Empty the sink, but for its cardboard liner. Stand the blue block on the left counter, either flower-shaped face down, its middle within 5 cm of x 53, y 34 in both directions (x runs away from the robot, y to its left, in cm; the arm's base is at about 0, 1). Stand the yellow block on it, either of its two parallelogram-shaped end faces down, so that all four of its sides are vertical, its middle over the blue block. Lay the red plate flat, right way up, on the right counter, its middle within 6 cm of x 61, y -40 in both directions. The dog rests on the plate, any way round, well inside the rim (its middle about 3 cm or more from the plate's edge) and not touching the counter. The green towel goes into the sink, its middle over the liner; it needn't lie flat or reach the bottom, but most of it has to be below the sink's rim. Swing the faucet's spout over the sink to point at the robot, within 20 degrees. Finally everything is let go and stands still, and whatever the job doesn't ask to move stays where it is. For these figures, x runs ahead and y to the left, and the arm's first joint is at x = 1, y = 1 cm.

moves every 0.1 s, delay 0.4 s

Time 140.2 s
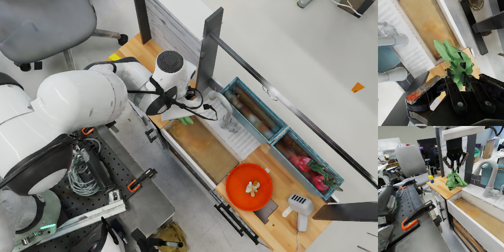C576 R491773333501600499403501475023e428628276

R536530462501476502490
R527546474501482502490
R520558484502486502490
R515566495503491501490
R512569500503494500490
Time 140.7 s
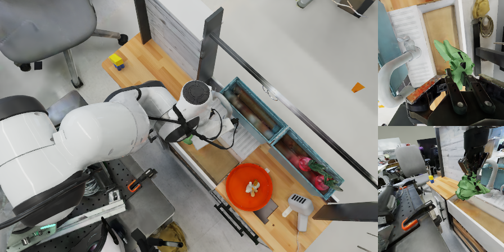C576 R508775313502600498417500444023e436631266

R511568501502496499490
R511566501502497499490
R511562502501498499490
R510560502
R509556503
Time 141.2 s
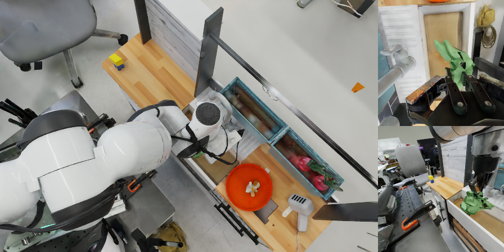C576 R513795306499600499425498434023e447644264

R509553504501498498490
R508544504501498498490
R508536504501498498490
R509523503501498498490
R507513502
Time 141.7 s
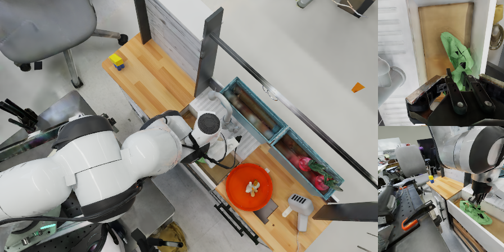C576 R514817305498600499425498434023e454661266

R504509500500498499537
R501508498500498499537
R499507498500498499536
R500505499500498499528
R501503500501498499519
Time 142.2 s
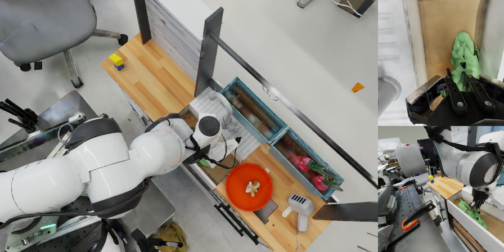C576 R516826306499600500425499434023e456671268

R501501501501499499510
hold
hold
hold
hold
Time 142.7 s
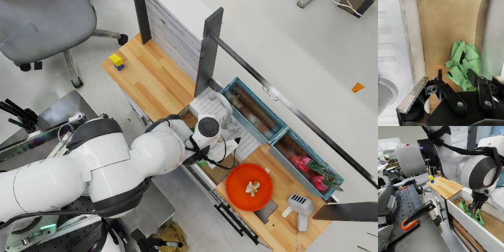C576 R516828306500600500426499433059e456672268

hold
hold
hold
hold
hold
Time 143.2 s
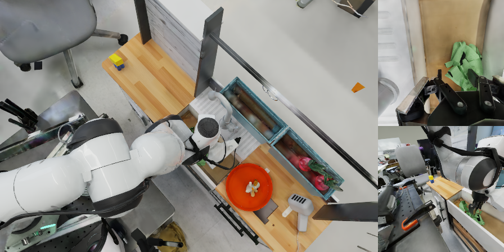C576 R516828306500600500426500433059e456672268

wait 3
R499487500
R498475499
R497451498
R494429497
R490410498501500500528
R484400498502500499528
R477396501505501496525
R472397503508501493516
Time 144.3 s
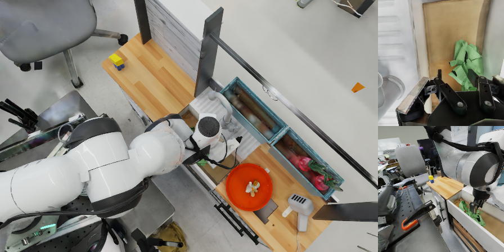C576 R518823307502600501426502433059e455668267

R472403511511501489507
R473409517512502487500
R482426526512502488500
R491440535511502489500
R507460546509502490500
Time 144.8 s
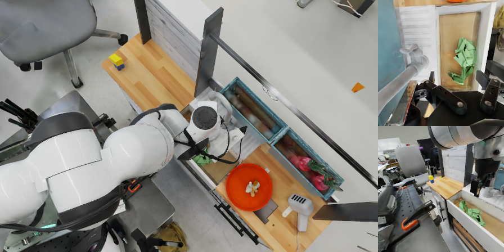C576 R519791311511599508427513433088e447644263

R519476554508503491500
R524492553506502493500
R529503550505502495500
R528519537504502497500
R527532526503502498500
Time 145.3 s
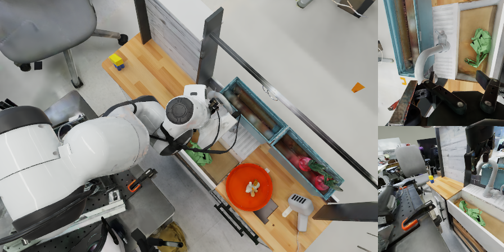C576 R518767324527594522431535436087e437629262

R522536516
R518534511
R514523509
R511511508
R509503506
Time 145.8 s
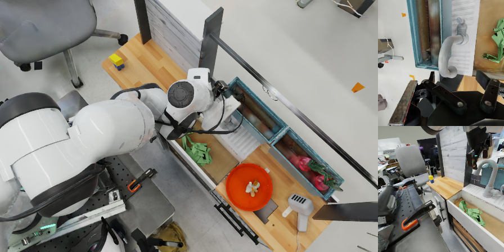C576 R524769339531591527433541439087e439635270

R507499505
R506499504
R505500503
R503501502
R502501501
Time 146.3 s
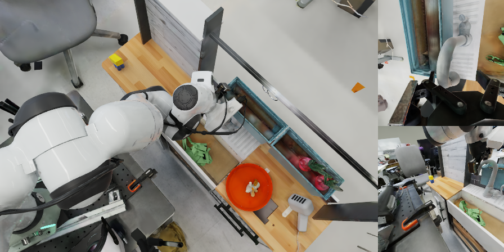C576 R527776340532591527433542439087e443642272

hold
hold
hold
hold
hold
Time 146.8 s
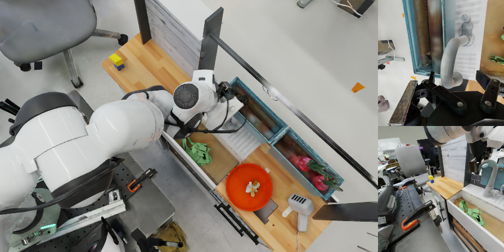C576 R528776341533590528432543440087e443643273

R490500495
R481500492
R473500486
R466498481
R464494475
R464491470
R467490464
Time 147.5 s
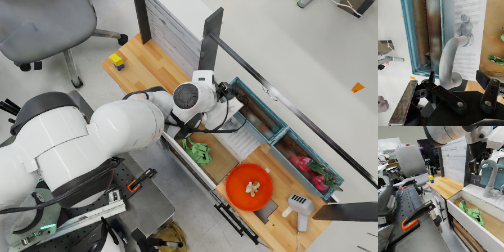C576 R527777341532591527432542440087e443643273

R470489461
R476489459
R480489458
R486489461
R489490465
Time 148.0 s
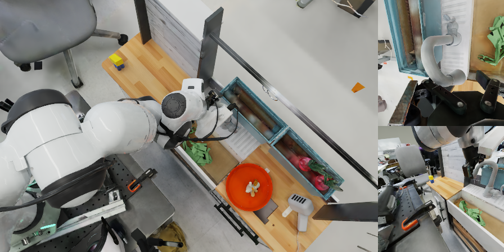C576 R519779334532591527432542440087e441639273

R491490476
R490490487
R490490495
R490489498
R490489499
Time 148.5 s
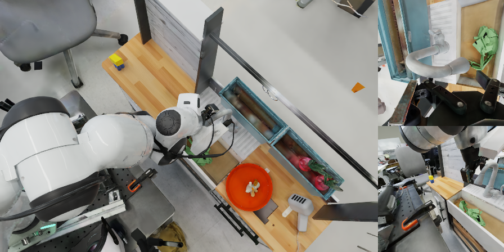C576 R516778321532591525431541441087e440636268

R491490498
R492491497
R495494496
R497496497
hold
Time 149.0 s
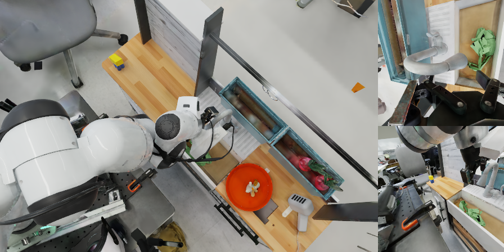C576 R515778319532591526431542441087e440635266

hold
R501502502
R502502502
R502502501
R502502501
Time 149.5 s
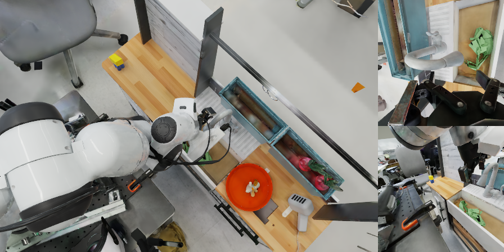C576 R513775318532591527432542440087e439632264

R502502501
R502502501
R502502501
R502502502
R502502502
R502502502
R502502502
R502502502
R502502502
R501501501
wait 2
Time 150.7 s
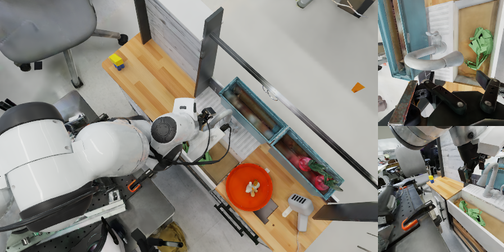C576 R513776318532591527432542440087e439632264

R493495505
R485490511
R469481514
R455471512
R447465505
R445461499
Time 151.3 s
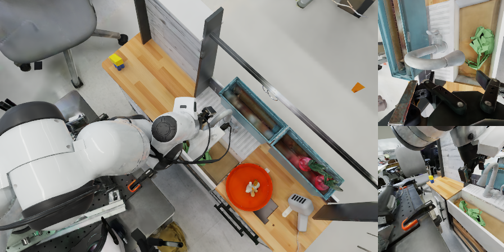C576 R513776320532591528432542440087e439632265

R453465493499503501500
R461470490499503501500
R473479488500503501500
R481486488500503501500
R487491488500503501500
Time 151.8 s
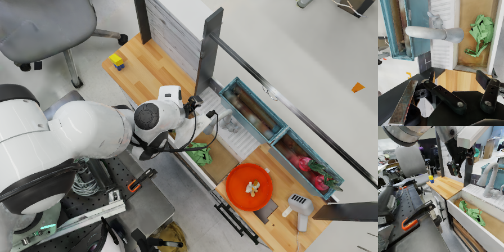C576 R501770327532590528434543438087e431627271

R491494490500503501500
R492494492500503501500
R492494494
R493494495
R494494496
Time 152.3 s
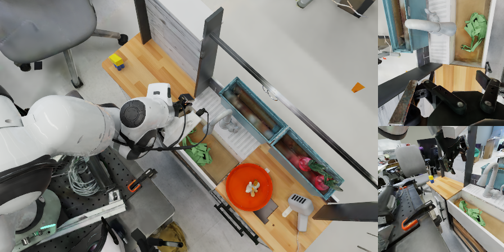C576 R495765326533590528434543438087e424621271

R496496498
R499498499
R500501500
R501502500
R501503500
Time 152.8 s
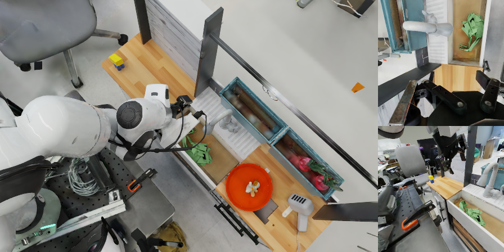C576 R493763324533591527432542440087e422620270

R501502500
R501502500
R501502501
R501502501
R501502501
R501502501
R501502501
R501502501
R502502501
R502501501
R502501501
R502500501
R502500501
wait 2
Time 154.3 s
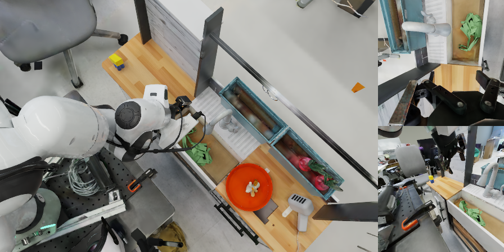C576 R492763324532591527432542440087e421619270

hold
hold
hold
hold
hold
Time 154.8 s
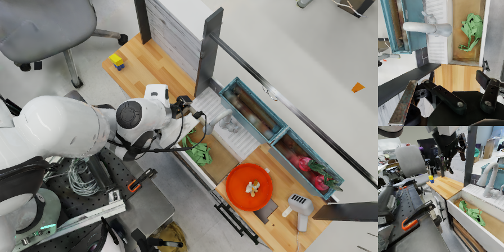C576 R493763324533591527432542440087e422619270

hold
hold
hold
hold
hold
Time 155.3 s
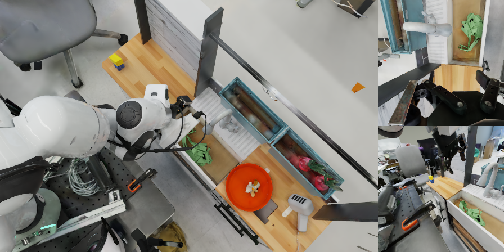C576 R493763324533591527432542440087e422619270

hold
hold
hold
hold
hold
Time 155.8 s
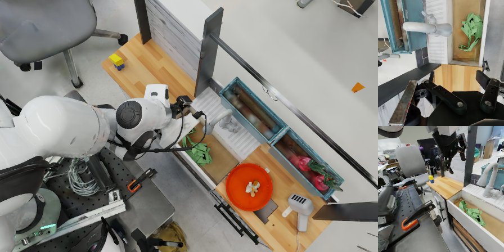C576 R493763324533591527432542440087e422619270

done
